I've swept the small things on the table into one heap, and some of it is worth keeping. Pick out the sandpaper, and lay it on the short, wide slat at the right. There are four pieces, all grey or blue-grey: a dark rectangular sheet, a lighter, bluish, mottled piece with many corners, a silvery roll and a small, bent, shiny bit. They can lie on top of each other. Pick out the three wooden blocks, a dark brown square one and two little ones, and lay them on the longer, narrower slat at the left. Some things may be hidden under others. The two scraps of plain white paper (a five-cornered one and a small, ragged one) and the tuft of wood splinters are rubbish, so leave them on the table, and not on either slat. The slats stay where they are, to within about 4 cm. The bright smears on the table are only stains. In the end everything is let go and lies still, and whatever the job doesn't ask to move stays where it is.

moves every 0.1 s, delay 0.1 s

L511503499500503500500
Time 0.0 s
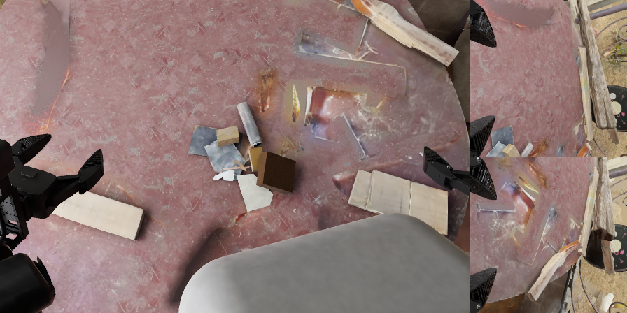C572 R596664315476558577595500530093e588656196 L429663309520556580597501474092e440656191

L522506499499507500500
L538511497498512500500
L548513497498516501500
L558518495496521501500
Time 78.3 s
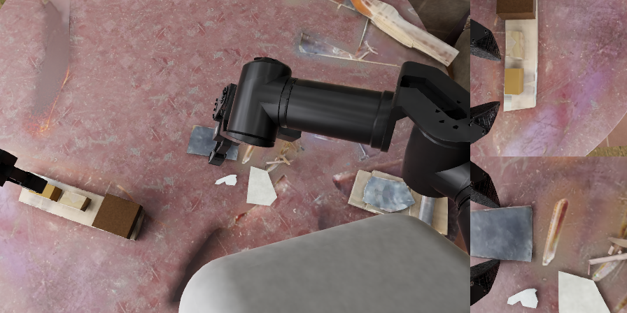C572 R487715326471596504486500401073e564612287 L397687292500600500404500529058e384592230

R502502500500500500494
R502502500500500500494
R502502499500500500504
R502502499
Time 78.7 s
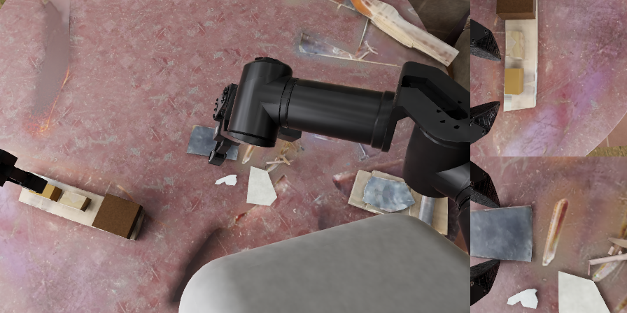C572 R487715326471596504486500401073e564612287 L397687292500600500404500529058e384592230

R502502500
R502502500
R502502499
R502494499500500499490
R502486500
R499471502
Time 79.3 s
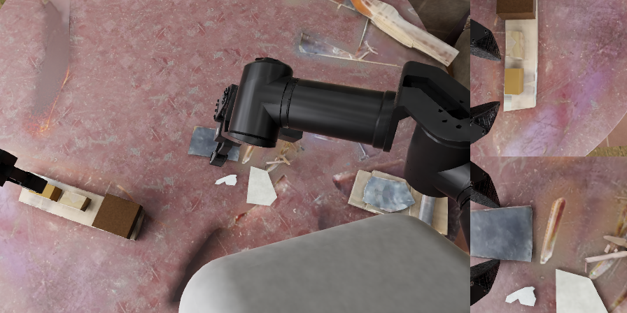C572 R488715325472596504486500401073e564611287 L397687292500600500404500529058e384592230

R497460504
R511454499501501501490
R527451493
R545466487501502501490
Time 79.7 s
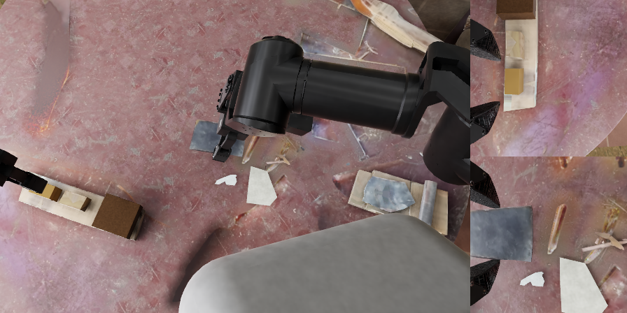C572 R493700323473596504485500401073e572605289 L397687292500600500404500529058e384592230

R554482482501502502490
R562495477500502501490
R561497476500502500490
R561497476500502500490
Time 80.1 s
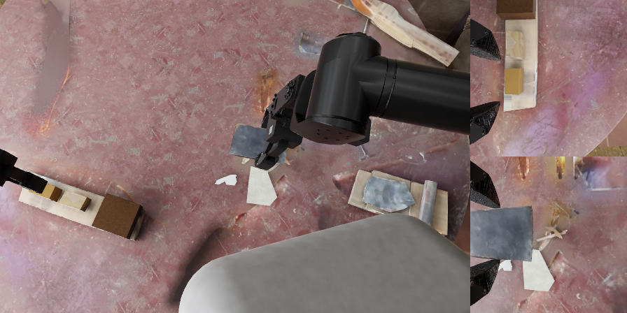C572 R516694317472596505482500402073e597602285 L397687292500600500404500529058e384592230

R561498477500503501490
R563499477
R563499476500502500490e552483457
R563498476500503500490
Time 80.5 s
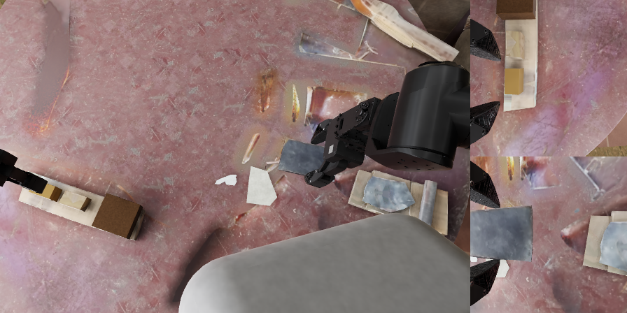C572 R542694308472596506479500402073e621598271 L397687292500600500404500529058e384592230

R563497477
R563500477500502500490
R563501477500503500490
R553510479
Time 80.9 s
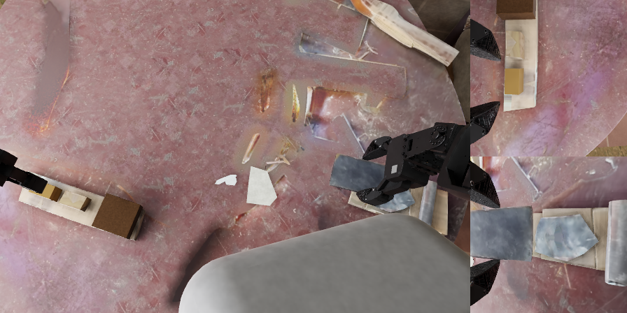C572 R569694300472596507476500403073e638593251 L397687292500600500404500529058e384592230

R543519483500502500490
R524524488
R512525494
R502518499
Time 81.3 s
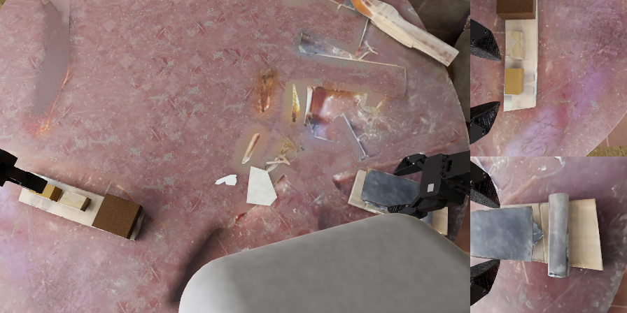C572 R583701295472596507474500404073e644592238 L397687292500600500404500529058e384592230

R500514500
R499507501
R499502501
R499499502
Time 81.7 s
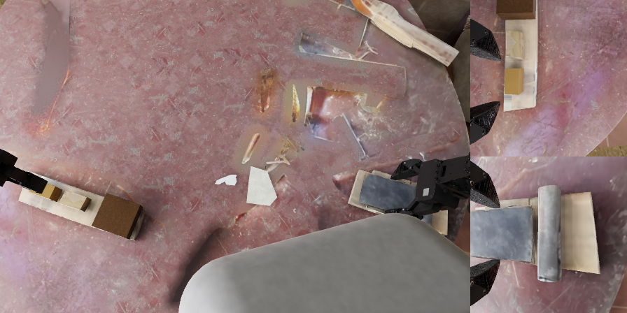C572 R584706294472596507473499404073e643593239 L397687292500600500404500529058e384592230

R499499503
R499499503
R499499502
R499499502
R499499501
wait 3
R500499500501500500516
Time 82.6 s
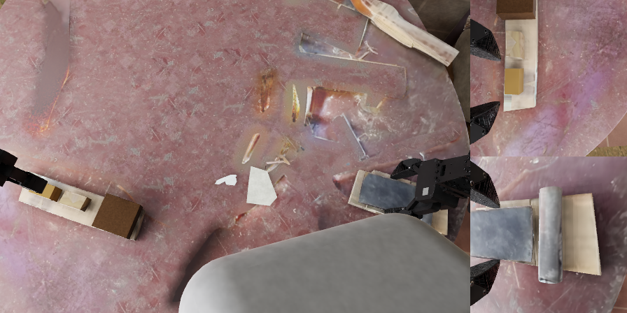C572 R584706295472596507474500404073e643593239 L397687292500600500404500529058e384592230

R500500500500500500516
R501500500500501500513
R500500500500501500506
hold
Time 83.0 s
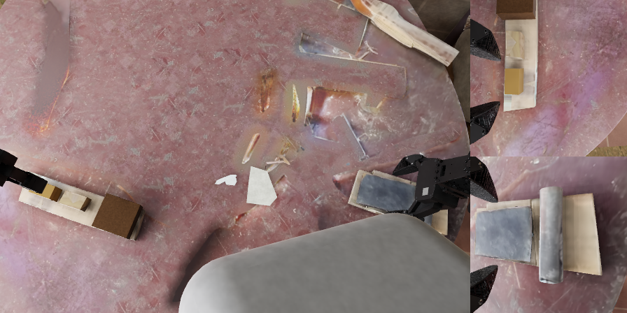C572 R584706295472596508473500404088e643593239 L397687292500600500404500529058e384592230

hold
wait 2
R500489500
R500478500
R502462502
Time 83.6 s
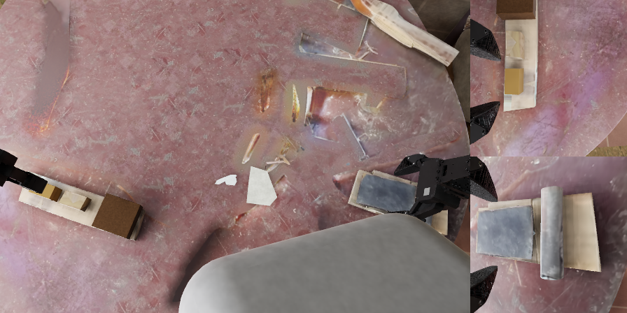C572 R584704295473596507473500404088e644592238 L397687292500600500404500529058e384592230

R505452502
R516457505
R525468504
R519484502
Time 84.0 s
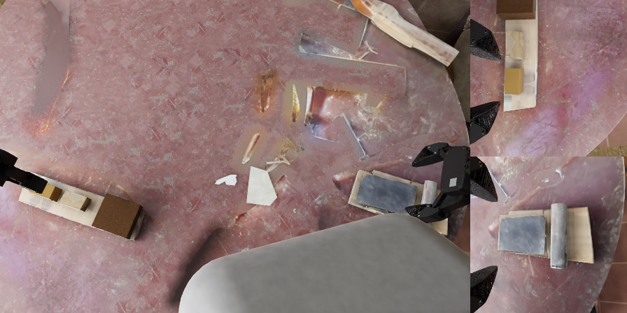C572 R588688295472596507473500404088e646589230 L397687292500600500404500529058e384592230

R506495502
R499499500
hold
hold
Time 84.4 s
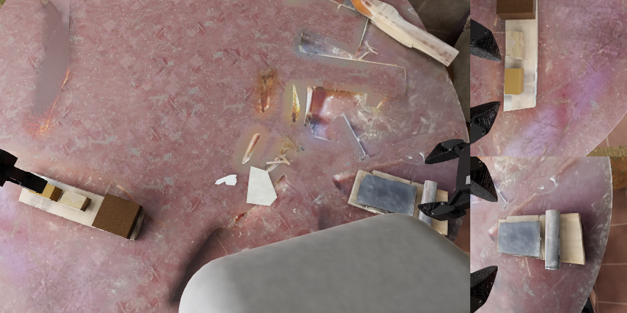C572 R591685295472596508473500404088e647588226 L397687292500600500404500529058e384592230

hold
hold
hold
hold
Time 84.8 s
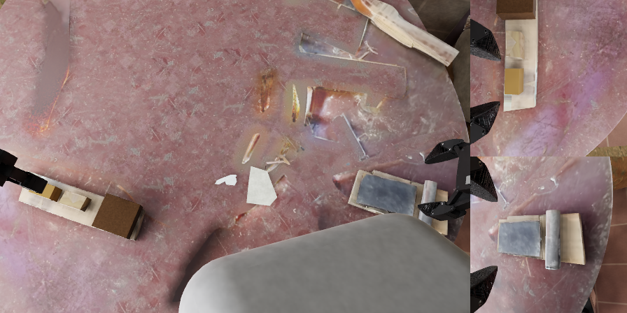C572 R591685295472596508473500404088e647588226 L397687292500600500404500529058e384592230

hold
hold
hold
hold
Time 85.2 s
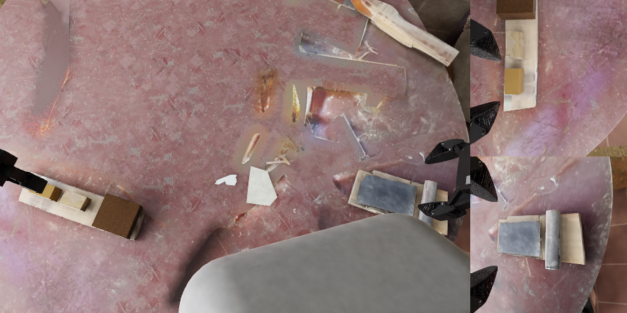C572 R591685295472596508473500404088e647588226 L397687292500600500404500529058e384592230

hold
hold
hold
hold
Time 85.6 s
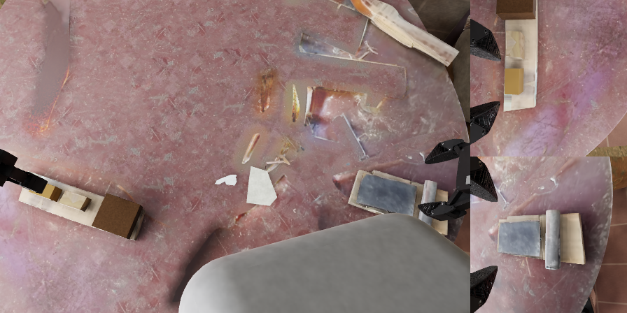C572 R591685295472596508473500404088e647588226 L397687292500600500404500529058e384592230

done
